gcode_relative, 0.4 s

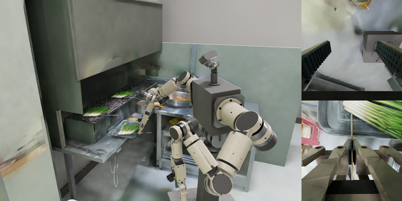R 450 -404 39, 33 -13 -93, -36 -93 0, 2. L 396 449 167, -11 0 -99, 0 -100 0, 76. Base. Head -50 45. Camera 686 1216 906, -19 -92 -34, -98 20 0

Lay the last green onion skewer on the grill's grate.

T1 G91 G1 X-4.2 Y16.2 Z47.0 A-0.4 B0.2 C-0.3 S0.4
M100 (base) 0.0 0.0 -0.1
